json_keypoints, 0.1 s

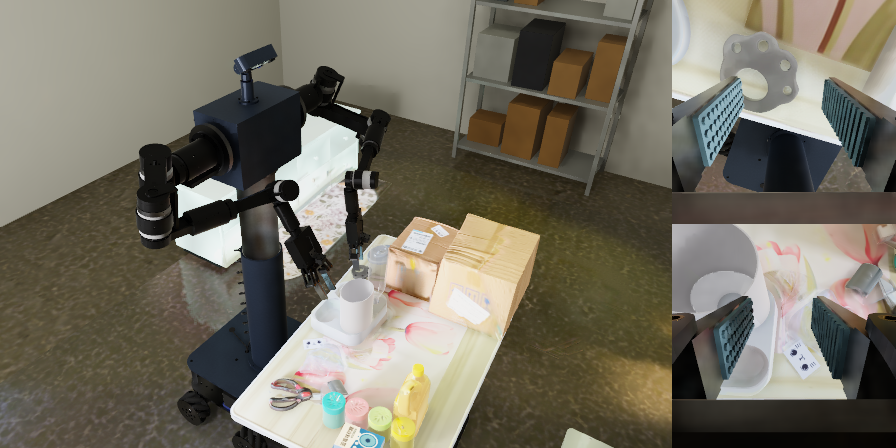R 422 -177 214, 50 5 -87, 10 -100 0, 41. L 329 153 69, 10 4 -99, 37 -93 0, 55. Camera 1215 -1298 1400, -46 68 -56, 83 56 0
{"right": {"points": [363.0, -182.5, 318.4, 419.6, -146.6, 214.3, 425.3, -207.0, 214.3]}, "left": {"points": [316.8, 148.1, 188.0, 342.5, 118.4, 68.6, 314.7, 188.3, 68.9]}}

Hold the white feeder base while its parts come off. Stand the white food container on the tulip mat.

{"right": {"points": [362.9, -182.3, 318.3, 419.6, -145.8, 214.2, 425.4, -207.9, 214.3]}, "left": {"points": [316.8, 146.8, 189.2, 340.7, 121.9, 69.8, 316.6, 182.4, 70.1]}}
